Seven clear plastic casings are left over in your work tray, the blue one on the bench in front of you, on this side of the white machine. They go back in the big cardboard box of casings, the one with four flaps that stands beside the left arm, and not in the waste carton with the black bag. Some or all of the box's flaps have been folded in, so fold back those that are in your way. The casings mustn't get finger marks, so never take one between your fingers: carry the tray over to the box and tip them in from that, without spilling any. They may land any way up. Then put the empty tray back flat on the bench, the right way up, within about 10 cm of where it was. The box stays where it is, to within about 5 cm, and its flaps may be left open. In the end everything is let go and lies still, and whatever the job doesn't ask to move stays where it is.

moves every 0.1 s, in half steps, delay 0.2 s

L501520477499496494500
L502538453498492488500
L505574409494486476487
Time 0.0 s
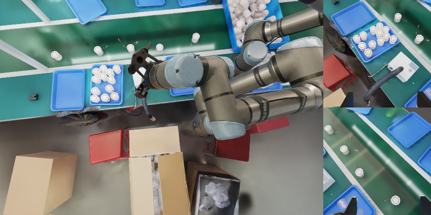C580 R556653427459587527555500583087 L479653303459588524552500585087

L507604374494482467487
L509628343492478459478
L511642326491474455479
L514650315490472451482
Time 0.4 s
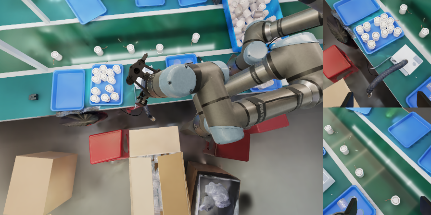C580 R556653427459587527555500583087 L479662291467592520546498588075

L515654313490472451483
L516654310491472450482
L516656310491472450483
L515654308491472450482
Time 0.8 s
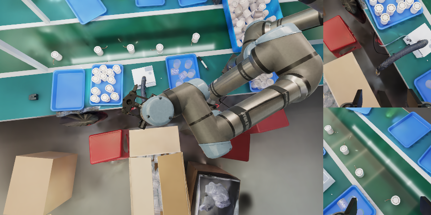C580 R556653427459587527555500583087 L481680269484598513535493593057

L515656308489472449482
L515656308489472449482
L515656308489472449482
L516656310489472449481
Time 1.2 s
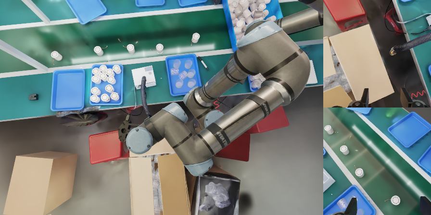C580 R556653427459587527555500583087 L482701243507599508520491598039

L516656310489470449483
L515654308489470449481
L515654308490470451483
L513652309490472451482
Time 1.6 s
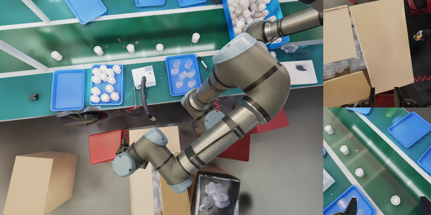C580 R556653427459587527555500583087 L483717223525597505508493599022

L514652311490472451483
L510634333491476457487
L509616357492478464488
L507582399495486473495
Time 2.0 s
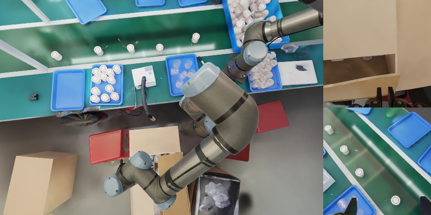C580 R556653427459587527555500583087 L485735201543590505495496600004

L504552436496490484500
L503530464497496490500
L502514483
L501506490
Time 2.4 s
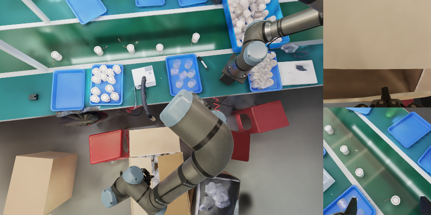C580 R556653427459587527555500583087 L486745189552585506489500599000

L500502496
L500502496
hold
hold
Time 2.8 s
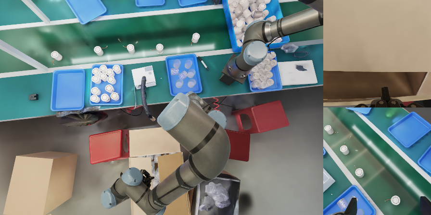C580 R556653427459587527555500583087 L486746188553585506489500599000

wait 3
L516518505
L532538508
L547556511
L559566512
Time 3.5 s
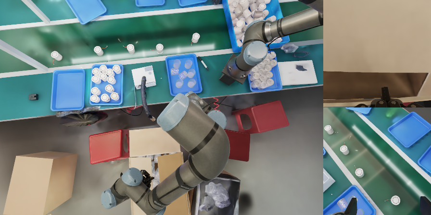C580 R556653427459587527555500583087 L486747188553585506489500599000

L559548512
L556528511
L553490510
L552458508
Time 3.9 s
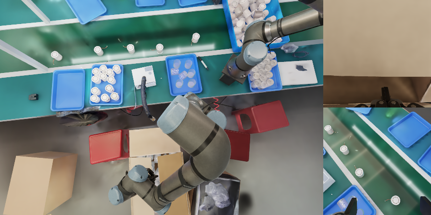C580 R556653427459587527555500583087 L493754189553585506489500599000

L558432507
L567416510
L581408511
L593404513
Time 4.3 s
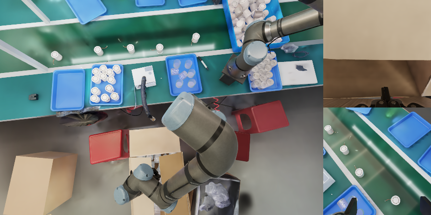C580 R556653427459587527555500583087 L499748190553585506489500599000

L611410515
L628416517
L642436519499500514500
L655454521497500529500
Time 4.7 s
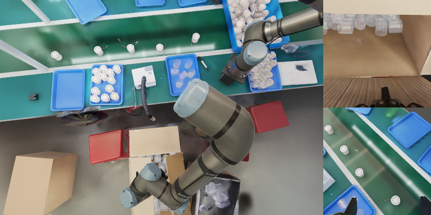C580 R556653427459587527555500583087 L511737191553585506489500599000

L656478520494500553500
L655498521492500570500
L647518520490500583500
L640530520487500589500
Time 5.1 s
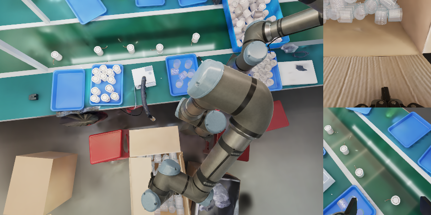C580 R556653427459587527555500583087 L532732194536593505488499599000

L618534516486500580500
L598536513486500571500
L566526508488500550500
L540518503492500532500
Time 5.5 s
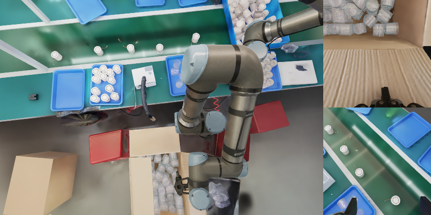C580 R556653427459587527555500583087 L546735196505600503488498599000

L520510503495500516500
L508506502498500508500
L503504501
hold
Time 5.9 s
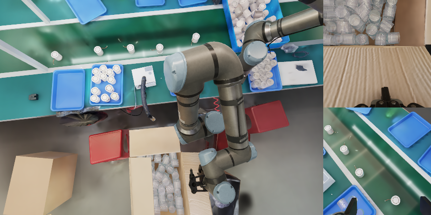C580 R556653427459587527555500583087 L551737196492600499488500599000

hold
hold
hold
hold
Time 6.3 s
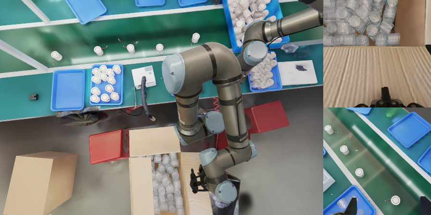C580 R556653427459587527555500583087 L551737196491600499488500599000

L470506498499500507500
L440512494499500514500
L384526488498502526500
L338536483495502537500
L302544478495502546500
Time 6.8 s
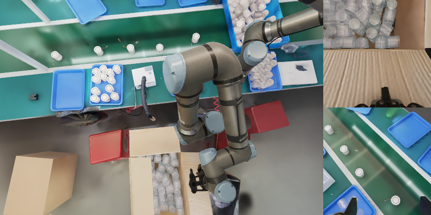C580 R556653427459587527555500583087 L547738196488599499488500599000

L278548476494502551500
L267550476494502553500
L263550478495502555500
L290544481496502548500
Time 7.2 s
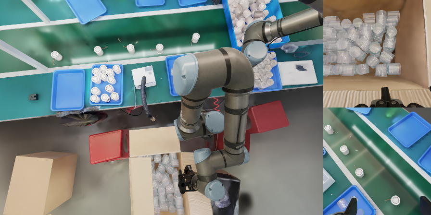C580 R556653427459587527555500583087 L523744192469595496489500599000

L317538485496502543500
L373528491497502529500
L418518496499500519500
L456510499499500510500
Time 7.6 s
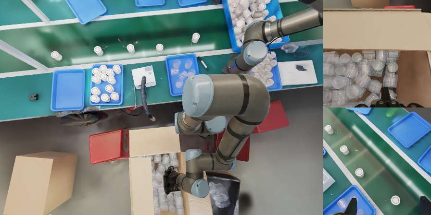C580 R556653427459587527555500583087 L497750190450587495490500599000

L478504501
L488502499
L495500498
hold
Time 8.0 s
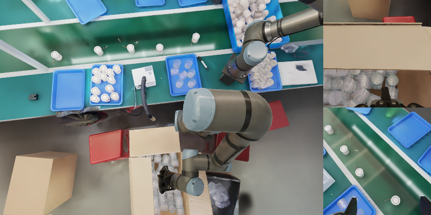C580 R556653427459587527555500583087 L493750190448585494490500599000

hold
hold
hold
L490522499
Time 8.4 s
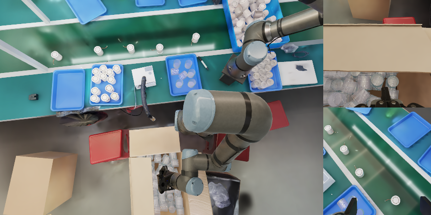C580 R556653427459587527555500583087 L493751190447585494490500599000

L478546496
L464568497
L454582495
L451564497
L450540495
L451498497
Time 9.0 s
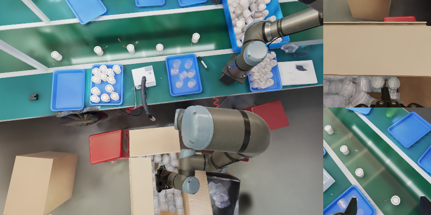C580 R556653427459587527555500583087 L488758189447585494490500599000

L452464496
L450436495
L445416495
L433406493
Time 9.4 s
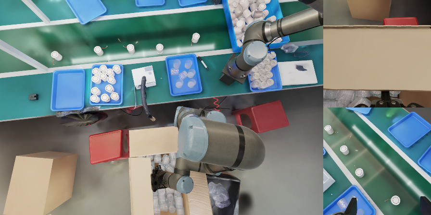C580 R556653427459587527555500583087 L482758189447585494490500599000

L421400493
L401402490
L385404489
L368422487502500487500
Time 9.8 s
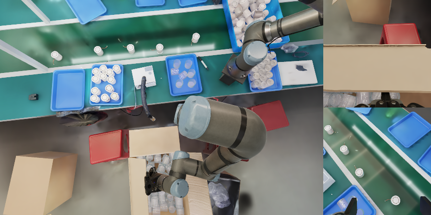C580 R556653427459587527555500583087 L474747188447585494490500599000

L355440488503500476500
L356466487506500452500
L360486489507500433500
L369504489508500418500
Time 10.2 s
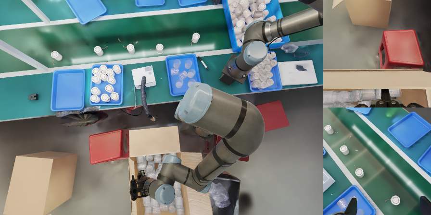C580 R556653427459587527555500583087 L456738185456590496490500599000

L377514491508500409500
L396518493506500415500
L411520496506500422500
L440514498505502445500
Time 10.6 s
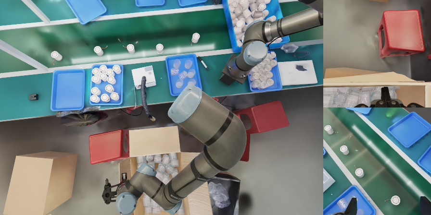C580 R556653427459587527555500583087 L442739184485599499489499599000

L462510500502502465500
L480506502501502481500
L491504500500500491500
hold
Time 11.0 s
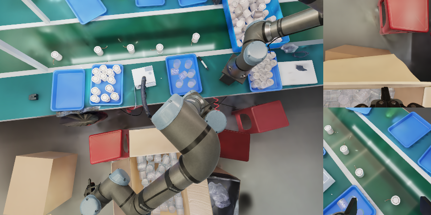C580 R556653427459587527555500583087 L435741184507600501490500599000

hold
hold
hold
hold
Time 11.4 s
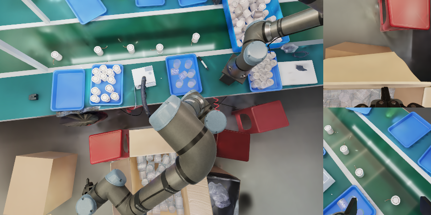C580 R556653427459587527555500583087 L435741184509600501490500599000

hold
L517484518497500499500
L533470539495500498500
L561450579488500499500
L582432615484500500500
L600434648480500502514
L611438672479502500500
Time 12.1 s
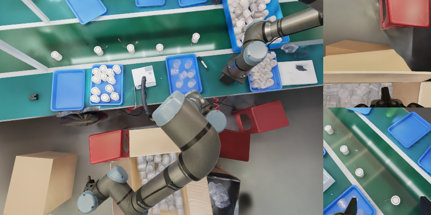C580 R556653427459587527555500583087 L439737190509600498490503599000

L615456688479502500507
L616470699482502501507
L615482704482500501500
L614490707482500501500
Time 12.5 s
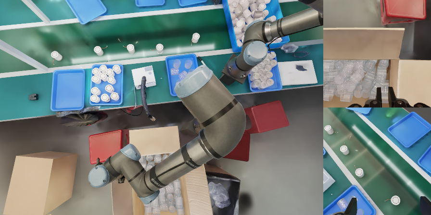C580 R556653427459587527555500583087 L454730214510599489490512599011

L615494709482500501507
L615496709482500501507
L615496709482500501511
L615496709484500500510
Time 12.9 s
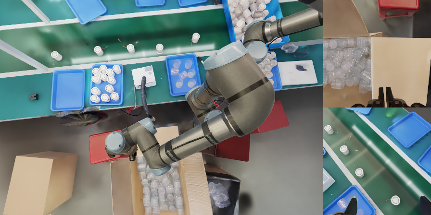C580 R556653427459587527555500583087 L466729236510598482490519598007

L617496708484500500507
L617496708484500500507
L617496708484500500507
L617496708484500500507
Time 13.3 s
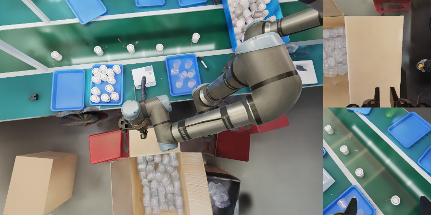C580 R556653427459587527555500583087 L479728261510596476490525596018

L615500709482502501507
L613506709482502501507
L609516710480502502506
L602526711480500502505
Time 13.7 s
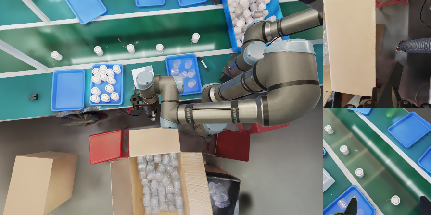C580 R556653427459587527555500583087 L494729290510594468491533594026

L596542712479500500500
L592554712478500501500
L583572709478500501500
L576586709475500500500
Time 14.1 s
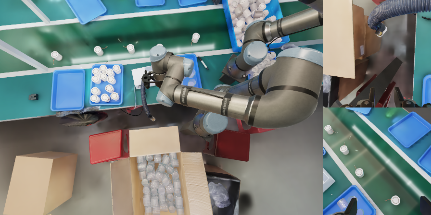C580 R556653427459587527555500583087 L504732312510592461491540591030

L570598705475500500500
L565608706475502500500
L563614705473502501500
L562616703473502501500
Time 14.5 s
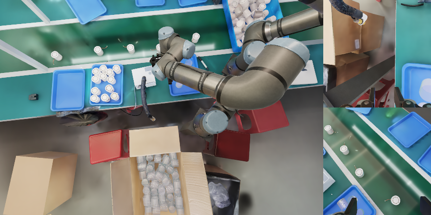C580 R556653427459587527555500583087 L512742337510587452491549587030

L561618701473500501500
L561618701472500499500
L560620699474500498500
L558620700474500498500
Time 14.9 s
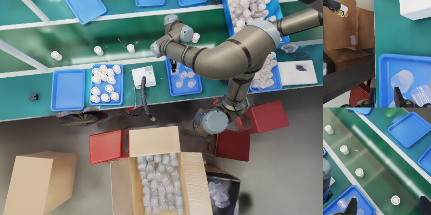C580 R556653427459587527555500583087 L519756362510581442491558581030

L558620700474500498500
L558618700473500501500
L559618698473500501500
L560616695475500500500
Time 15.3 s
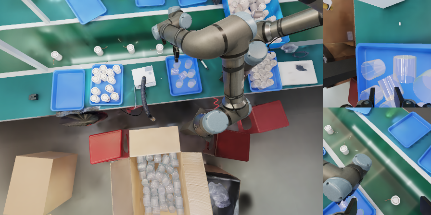C580 R556653427459587527555500583087 L526771389510573433492568573030

L553602669477500499500
L547588645481500499500
L533562598486500499500
L522538561491500500500
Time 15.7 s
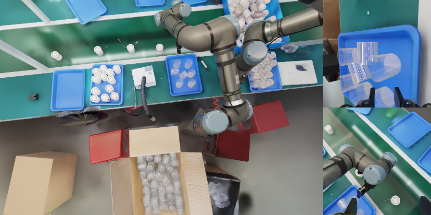C580 R556653427459587527555500583087 L532783409510567426492574566030

L513522532
L508510514
L504504507
L504502503
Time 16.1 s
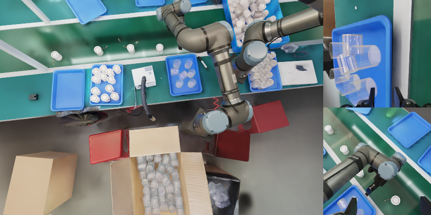C580 R556653427459587527555500583087 L534787416510564424492577564030

hold
hold
hold
hold
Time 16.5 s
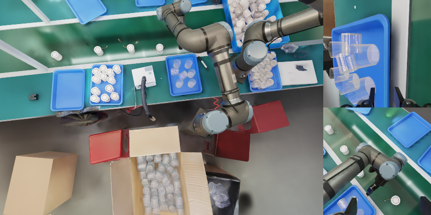C580 R556653427459587527555500583087 L535788417510564424492577563030

hold
L499520485
L500540470
L500554454
L503562442
L503558442500498500495
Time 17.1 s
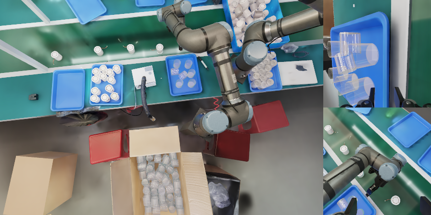C580 R556653427459587527555500583087 L535791414510564424492577563030

L503550446500498500495
L502536453500500500493
L502526458
L501514468502500499483
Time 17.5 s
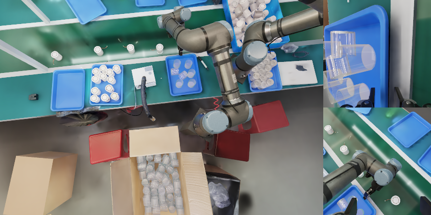C580 R556653427459587527555500583087 L536798407510564424491577563026

L500508475502500499484
L499502485502500499476
L499500489500500500477
L497496495501500502485
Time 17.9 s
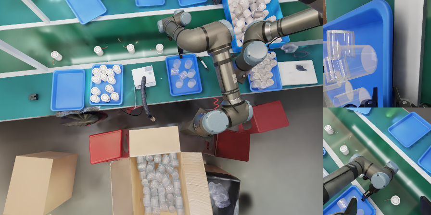C580 R556653427459587527555500583087 L536800403511564424492577563015

L496494497501500502485
L497484499501500502485
L496474502
L496456502
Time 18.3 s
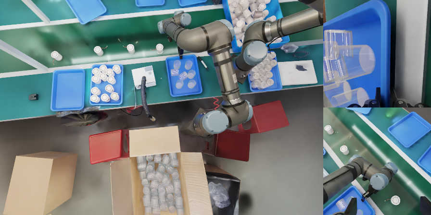C580 R556653427459587527555500583087 L536800403510564424492577564015

L496444502
L498452501
L498464501
L498478501
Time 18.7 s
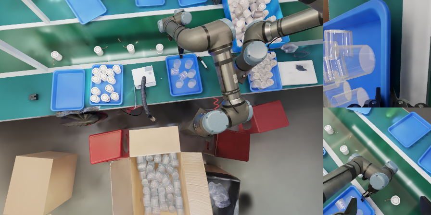C580 R556653427459587527555500583087 L536795403510564424491577564015

L498488501
L498494501
hold
hold
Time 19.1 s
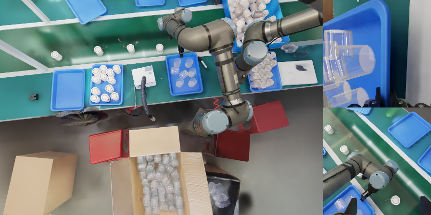C580 R556653427459587527555500583087 L536792403510564424491577564015

hold
hold
hold
hold
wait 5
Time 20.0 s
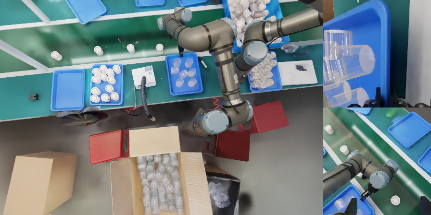C580 R556653427459587527555500583087 L536792403510564424491577564015

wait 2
L493476490
L484454483
L467412468
L452374458
L440346448
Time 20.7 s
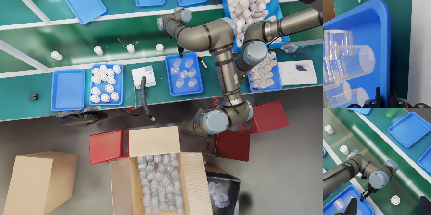C580 R556653427459587527555500583087 L535790402510564424491577564015

L434326440
L429316436
L427310432
L425310429
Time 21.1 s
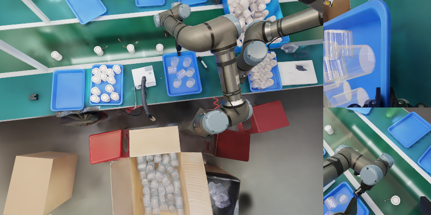C580 R556653427459587527555500583087 L528772396510564424491577564015

L424310427
L421318413
L419324401
L414342378
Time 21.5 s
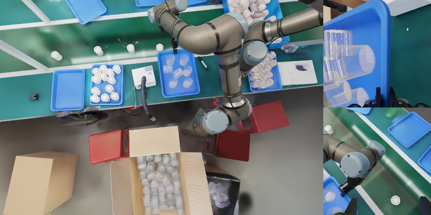C580 R556653427459587527555500583087 L519749387510564424491577564015

L411358360500502500490
L408384338
L409408322
L410434308
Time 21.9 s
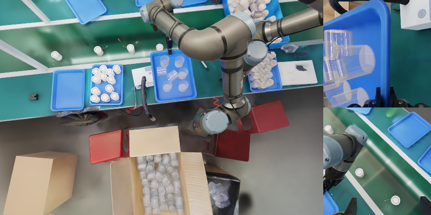C580 R556653427459587527555500583087 L508731373510564424492577564015

L410456299
L411470293
L413480288500502500490
L416486286
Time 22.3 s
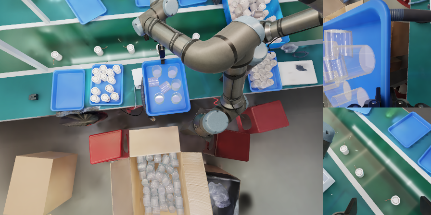C580 R556653427459587527555500583087 L497723350510564424492577564015

L421490286503502501490
L432496285
L443502285505502502490
L459512286510502501490
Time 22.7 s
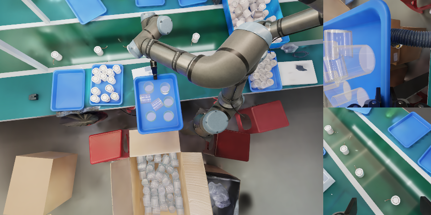C580 R556653427459587527555500583087 L486722324509565424493576564015

L474518287513502502490
L489526290515502503490
L502532292517500502490
L511536297520500503490
